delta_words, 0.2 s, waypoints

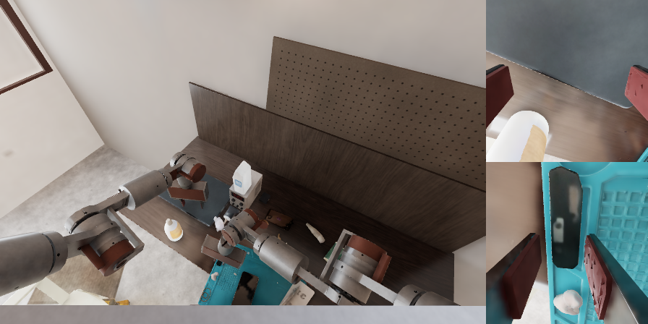R -82 956 296, -17 98 7, 92 19 -34, 30. L -210 896 512, 0 100 1, 99 0 -12, 78. Base. Camera 981, 1 76 64, 100 -1 0

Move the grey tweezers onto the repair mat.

R left 1 up 6 tipaway 0 close 1 L close 1 B500500500
